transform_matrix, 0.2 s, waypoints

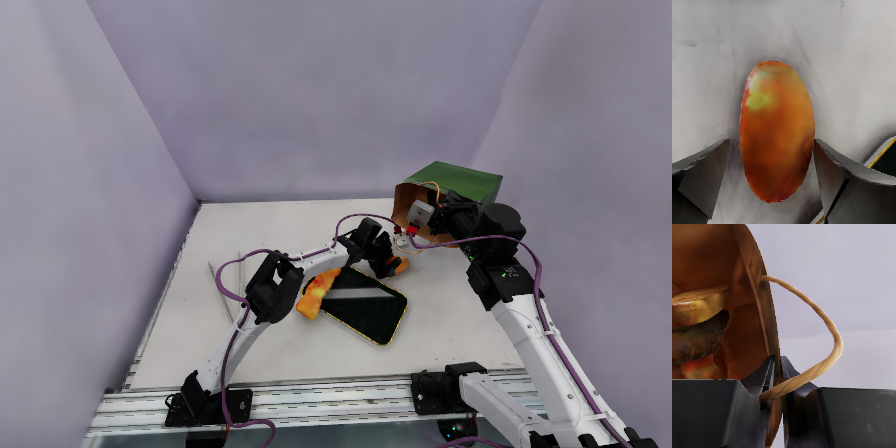R 360 -291 383, 98 20 -8, 12 -16 98, 8. L 388 -203 37, 16 -79 -59, -98 -20 1, 72. Camera -93 -3 819, 65 -3 -76, -4 -100 0
right matrix: -0.182 0.116 0.976 0.360 0.967 -0.158 0.199 -0.291 0.178 0.981 -0.083 0.383; gripper: 0.008
left matrix: 0.129 -0.979 0.157 0.388 -0.580 -0.203 -0.789 -0.203 0.804 0.011 -0.594 0.037; gripper: 0.072

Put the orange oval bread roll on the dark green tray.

right matrix: -0.182 0.117 0.976 0.360 0.967 -0.158 0.199 -0.291 0.178 0.980 -0.084 0.383; gripper: 0.000
left matrix: 0.134 -0.982 0.132 0.379 -0.596 -0.186 -0.782 -0.211 0.792 0.026 -0.610 0.025; gripper: 0.060
